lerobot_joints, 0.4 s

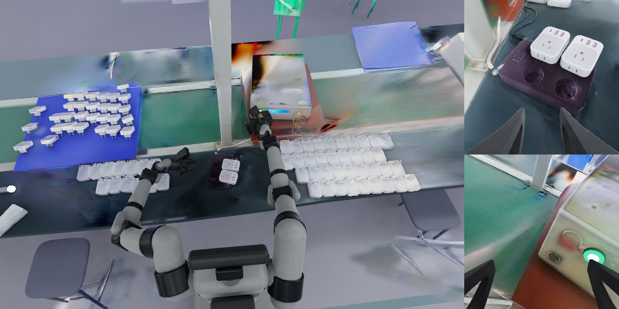R joints -38 2 -1 -50 -9 12 -21, 753 -165 181, 88 27 -40, 40 -88 27, 89. L joints -28 41 -29 -79 22 0 -63, 542 139 116, 19 -84 -51, -97 -23 0, 34. Camera -138 -11 1255, 54 -2 -84, -7 -100 -2
{"right_j1.pos": -37.8, "right_j2.pos": 2.1, "right_j3.pos": -1.4, "right_j4.pos": -50.2, "right_j5.pos": -9.1, "right_j6.pos": 12.3, "right_j7.pos": -21.4, "right_grip.pos": 99, "left_j1.pos": -27.9, "left_j2.pos": 40.9, "left_j3.pos": -29.1, "left_j4.pos": -78.9, "left_j5.pos": 22.5, "left_j6.pos": 0.0, "left_j7.pos": -62.7, "left_grip.pos": 38}

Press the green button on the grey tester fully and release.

{"right_j1.pos": -30.9, "right_j2.pos": 13.7, "right_j3.pos": -12.8, "right_j4.pos": -71.5, "right_j5.pos": -2.0, "right_j6.pos": 21.4, "right_j7.pos": -21.2, "right_grip.pos": 100, "left_j1.pos": -27.9, "left_j2.pos": 40.9, "left_j3.pos": -29.1, "left_j4.pos": -78.9, "left_j5.pos": 22.5, "left_j6.pos": 0.0, "left_j7.pos": -62.7, "left_grip.pos": 0}
